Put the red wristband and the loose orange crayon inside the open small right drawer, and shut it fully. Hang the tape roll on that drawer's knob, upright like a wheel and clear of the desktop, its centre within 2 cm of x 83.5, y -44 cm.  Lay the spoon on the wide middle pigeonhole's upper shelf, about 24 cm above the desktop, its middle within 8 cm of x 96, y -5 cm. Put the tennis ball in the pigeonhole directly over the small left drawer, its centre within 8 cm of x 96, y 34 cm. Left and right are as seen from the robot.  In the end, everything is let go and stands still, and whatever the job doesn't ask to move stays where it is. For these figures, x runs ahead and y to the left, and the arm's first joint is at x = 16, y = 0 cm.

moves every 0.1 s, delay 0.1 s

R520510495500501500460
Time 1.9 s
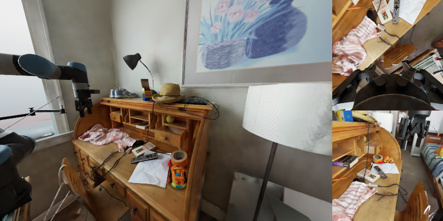C512 R374542395502600500529499404084

R539521490500503500460
R558531485500504500460
R570538482500505501490
R576543480500506501460
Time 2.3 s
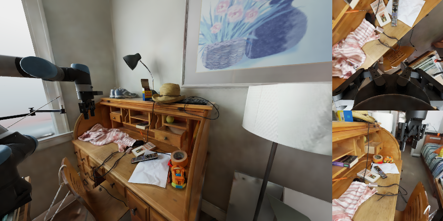C512 R381545393502600500528500404064

R579545478500506501463
R580546478500506501475
R581546477500506501475
R581546477500506501488
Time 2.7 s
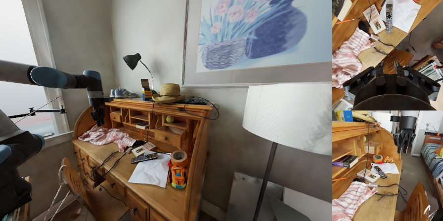C512 R400555389502600500523500403026

R581547477500506501500
R581547477500506501500
R581546477500506501500
R581545478500506501500
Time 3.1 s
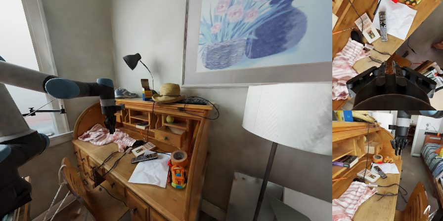C512 R420565384502600500518500402019

R582545478500506501500
R582545478500506501500
R582545478500506501500
R582545478500506501500
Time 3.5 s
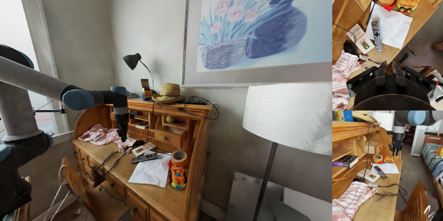C512 R440576380501600500513500401019

R582545478500506501500
R582546478500505501500
R582546478500505501500
R582546477500506501500
